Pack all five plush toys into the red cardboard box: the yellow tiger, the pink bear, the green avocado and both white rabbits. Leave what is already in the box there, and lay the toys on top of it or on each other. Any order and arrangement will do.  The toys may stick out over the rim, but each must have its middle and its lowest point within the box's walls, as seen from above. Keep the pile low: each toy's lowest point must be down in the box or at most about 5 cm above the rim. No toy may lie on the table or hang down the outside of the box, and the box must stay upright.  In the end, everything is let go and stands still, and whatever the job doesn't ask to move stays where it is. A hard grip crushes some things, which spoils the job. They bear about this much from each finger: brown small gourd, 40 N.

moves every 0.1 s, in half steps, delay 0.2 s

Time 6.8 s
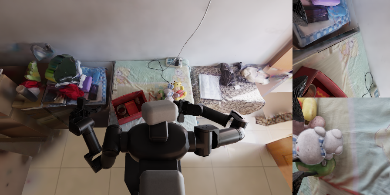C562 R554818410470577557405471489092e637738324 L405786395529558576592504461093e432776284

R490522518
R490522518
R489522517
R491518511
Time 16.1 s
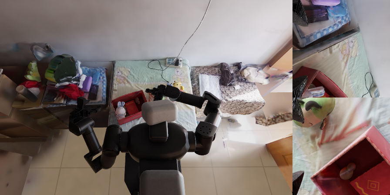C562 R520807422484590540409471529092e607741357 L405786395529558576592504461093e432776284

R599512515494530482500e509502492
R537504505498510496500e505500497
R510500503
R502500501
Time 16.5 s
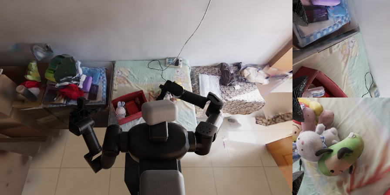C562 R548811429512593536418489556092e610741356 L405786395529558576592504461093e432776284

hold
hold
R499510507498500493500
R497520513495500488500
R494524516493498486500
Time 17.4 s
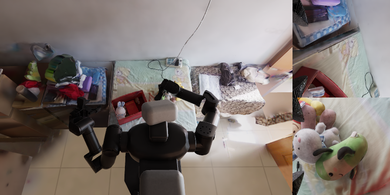C562 R548816432519593532417498556092e603741359 L405786395529558576592504461093e432776284

R506530508
R506530508
R506528508
R505522507
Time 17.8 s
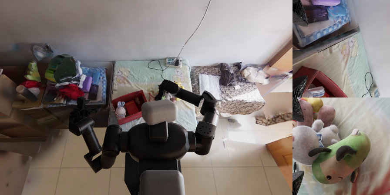C562 R549821434520593532417498556092e601742359 L405786395529558576592504461093e432776284

R505516504
R502508501500500500460
R500504500500500500460
R500502500500500500460
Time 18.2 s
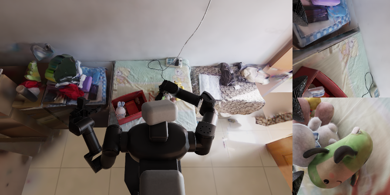C562 R550825435520593532417499556092e600743359 L405786395529558576592504461093e432776284

R500502500500500500460
R500502500500500500460
R500500500500500500460
R503488500500500500460
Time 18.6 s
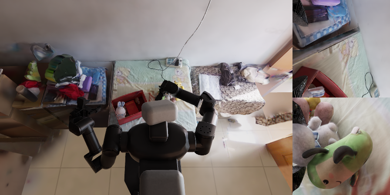C562 R550825435520593532417498556069e600743359 L405786395529558576592504461093e432776284

R506476499
R507468501
R504468501
R504468501
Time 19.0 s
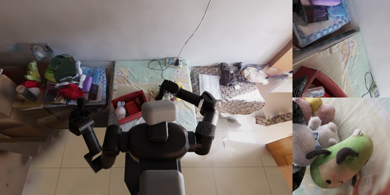C562 R551822435520593532417499556069e601742359 L405786395529558576592504461093e432776284

R504468501e513478506
R504468501e513476506
R504478501
R506478499
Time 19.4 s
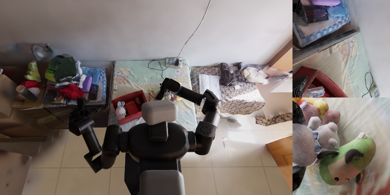C562 R552816435520593532417498556069e603739360 L405786395529558576592504461093e432776284

R507474498
R506468502
R504468501
R506468499
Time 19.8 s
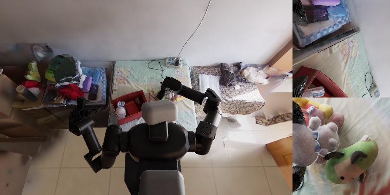C562 R553812434520593532417499556069e605737360 L405786395529558576592504461093e432776284

R506468499
R506468499
R503478500e508476506
R502490501e505482507
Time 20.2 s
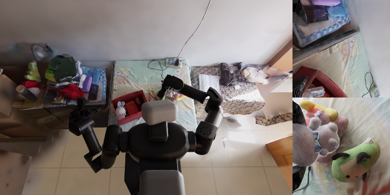C562 R554807434520593532417499556069e607735360 L405786395529558576592504461093e432776284

R503496503
hold
hold
R474492494498496506490e496496505
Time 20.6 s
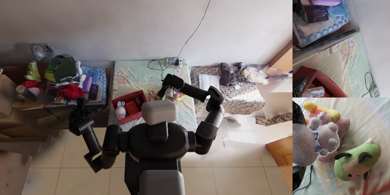C562 R554804434520593532417498556069e607732361 L405786395529558576592504461093e432776284

R401476478495484522490e483492512
R318448453491472539490e467486522
R271418425485464550490e453482529
R275402407485460550490e451480527
R315406409487466544490e459480521
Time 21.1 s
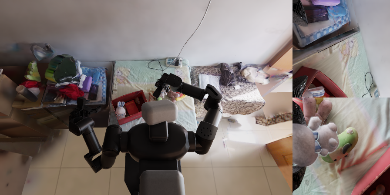C562 R529798427497596526412485545069e604730364 L405786395529558576592504461093e432776284

R386434434491478526490e473486514
R458470473497492510490e488494505
R489492494
hold
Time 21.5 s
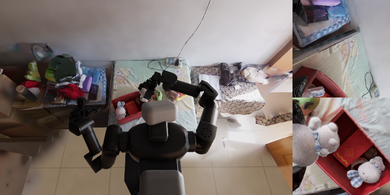C562 R498783412469594515411466530069e597727368 L405786395529558576592504461093e432776284

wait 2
R488510498e493502502
R464540493498496506490e479512503
R435580485495490509490e461524504
R420612475493488512490e443532502
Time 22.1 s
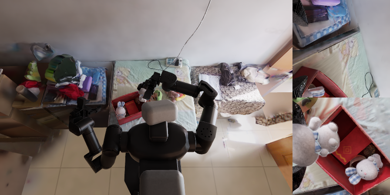C562 R494783411466593514412463529069e595728368 L405786395529558576592504461093e432776284

R411626463493488512490e436536502
R419628456494490511490e434536498
R427614453494488511490e440532494
R448590459496490507490e451526493
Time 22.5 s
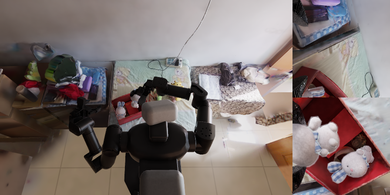C562 R476804406455589508414455524069e584734368 L405786395529558576592504461093e432776284

R472556477e471516494
R492524488e488506498
R498506499
hold
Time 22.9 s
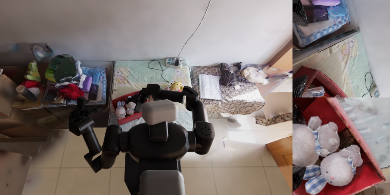C562 R466819399451587503415451520069e576738367 L405786395529558576592504461093e432776284

hold
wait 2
R500500500500500500524
R500500500500500500524
R500500500500500500521
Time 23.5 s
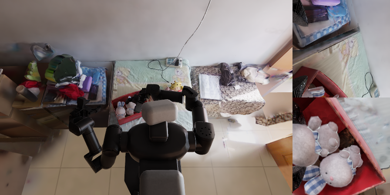C562 R466820399451587503415451520070e575738367 L405786395529558576592504461093e432776284

R500500500500500500510
hold
hold
hold
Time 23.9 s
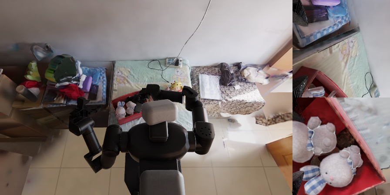C562 R466820399451587503415451520093e575738367 L405786395529558576592504461093e432776284

hold
hold
hold
R512486502e514496501
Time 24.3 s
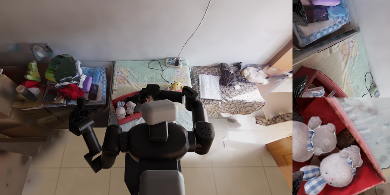C562 R466820399451587503415451520093e576738367 L405786395529558576592504461093e432776284

R536450507497500503500e546484504
R567404514496502502500e581468505
R589370514e604456500
R591358506e607452490
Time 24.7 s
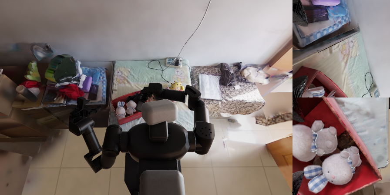C562 R469816398450587502415451521093e579737368 L405786395529558576592504461093e432776284

R584376499506498502500e594456484
R555418496506498502500e561470486
R522466495e524488494
R505492497
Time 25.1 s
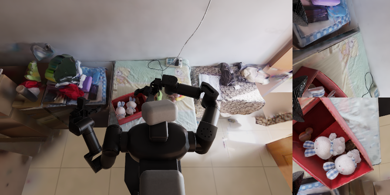C562 R488790400450587503415451521093e600728366 L405786395529558576592504461093e432776284

hold
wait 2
R511508509503500497500e504502498
R536530538512502495500e516510490
R575558570522506492500e531520479
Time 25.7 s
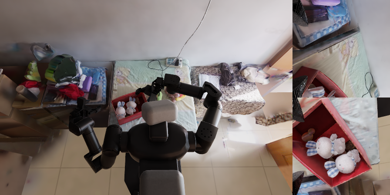C562 R491786400450587503415450520093e604727365 L405786395529558576592504461093e432776284

R609584585527508486500e544526469
R636598584528506479500e546526463
R650604570525504474500e546526460
R650598554522502474500e543522460
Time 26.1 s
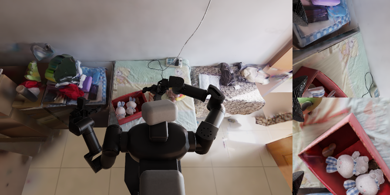C562 R508799414457588520412455513093e610730361 L405786395529558576592504461093e432776284

R624578532515500479500e535516467
R581550515507500485500e522508479
R532520503502500494500e506504492
R506504499
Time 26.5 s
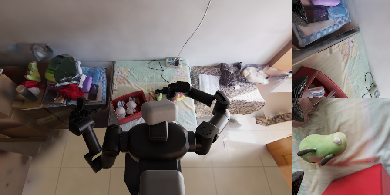C562 R535816424473590533405469508093e617734354 L405786395529558576592504461093e432776284

hold
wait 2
R497504503498498496500e489502507
R487508510496490486500e464506525
R470506517494480479500e431508542
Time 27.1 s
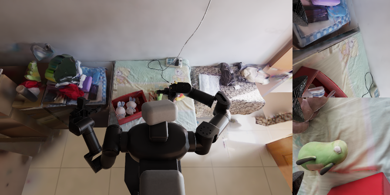C562 R537818424475591533405471508093e617734354 L405786395529558576592504461093e432776284

R461500522492476475500e411506551
R465496520492478472500e404502547
R469492513494480476500e414498538
R478492508496486486500e444498521
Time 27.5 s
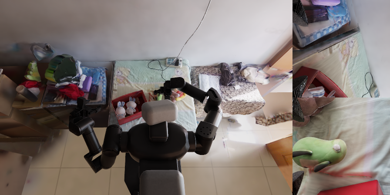C562 R532820426486596525401487494093e604736361 L405786395529558576592504461093e432776284

R492494506499496494500e477498509
R501498506
hold
hold
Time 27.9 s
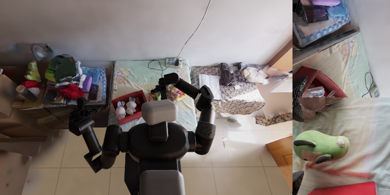C562 R528818427492597521401495486093e594736366 L405786395529558576592504461093e432776284

hold
R500512503
R499524504
R499530504
R499522502
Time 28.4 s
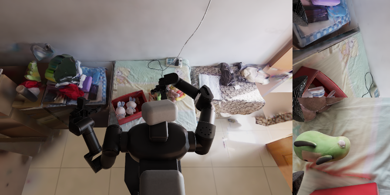C562 R529819428493597522401495486093e593736366 L405786395529558576592504461093e432776284

R499522502
R496528505
R497532503
R497530503
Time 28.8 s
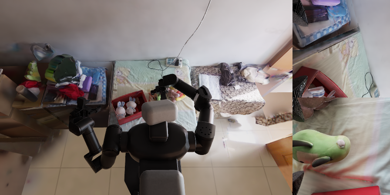C562 R528824429492597522401495487093e591737366 L405786395529558576592504461093e432776284

R497530503
R499528502
R500520500
R500516500
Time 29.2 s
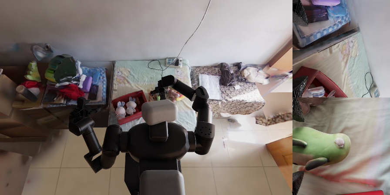C562 R528830430492597522401495487093e588738366 L405786395529558576592504461093e432776284

R498508499500500500460
R500504497498500499460
R498502499500500500460
R498500499500500500460
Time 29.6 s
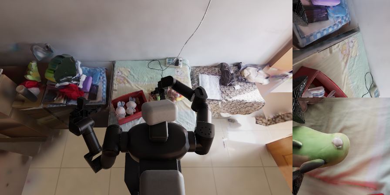C562 R528833431493597522401496487080e586739366 L405786395529558576592504461093e432776284

R498500499500500500460
R500500497500500500460
R498488499500500500460
R500476500
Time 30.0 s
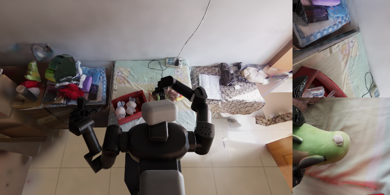C562 R528833431493597522401496487059e586739366 L405786395529558576592504461093e432776284

R499468502
R500468503
R499474502
R499472502
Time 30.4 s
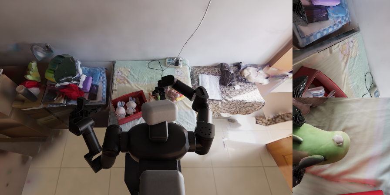C562 R528829430493597522401496487059e588738366 L405786395529558576592504461093e432776284

R499470502
R499468502
R500468503
R499472502e506482505
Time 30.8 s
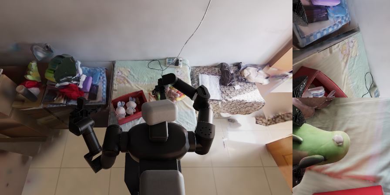C562 R528824430493597522401496487059e589736366 L405786395529558576592504461093e432776284

R499484502e503484505
R500494503
hold
hold
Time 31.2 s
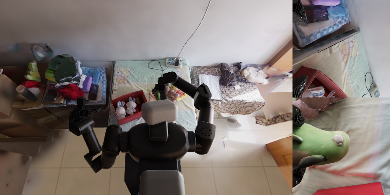C562 R528819430493597522401496487059e591734367 L405786395529558576592504461093e432776284

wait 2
R489488501500498503490e500494503
R460458501506494508490e503484505
R427418497511490515490e509470508
R405388483513486519490e512458510
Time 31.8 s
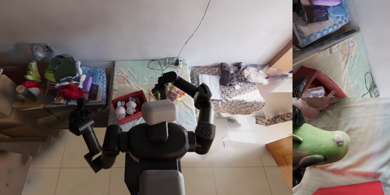C562 R527819430492597522401495487059e591733367 L405786395529558576592504461093e432776284

R402374468513484519490e515452510
R407378449512482517490e516450508
R425394440511482515490e516454506
R448420444508486509490e513464503
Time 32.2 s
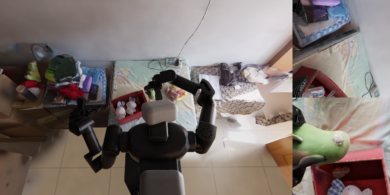C562 R506795425476593528405482476059e593725369 L405786395529558576592504461093e432776284

R472454461503492505490e509478502
R492482485e504490501
hold
hold
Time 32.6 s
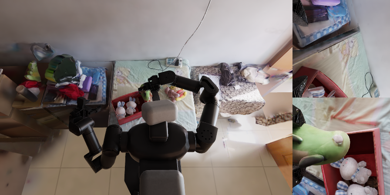C562 R497781416467590530408477468058e596718370 L405786395529558576592504461093e432776284

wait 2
R481514495502498501490e489502504
R433550478501496506490e462510508
R382590451504492511490e432520514
R357610431508486515490e413526511
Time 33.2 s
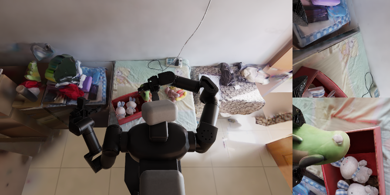C562 R496782416467589531408477468058e595718370 L405786395529558576592504461093e432776284

R360608415511480515490e410528506
R383586419514478514490e421524502
R429554441510484510490e450516498
R476526472503494503490e480506499
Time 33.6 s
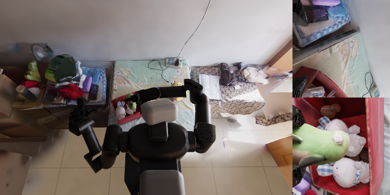C562 R464801403451581533416467457058e579723372 L405786395529558576592504461093e432776284

R495506496
hold
hold
hold
